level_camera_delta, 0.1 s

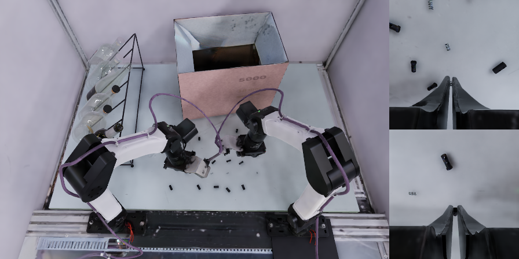R 195 913 429, -15 99 -4, -16 2 99, 7. L -87 915 377, 23 97 -10, -38 0 -92, 3. Camera 954, -2 86 51, 100 3 0

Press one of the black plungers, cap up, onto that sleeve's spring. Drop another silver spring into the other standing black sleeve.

R484476516500508527495 L524472520497476476497
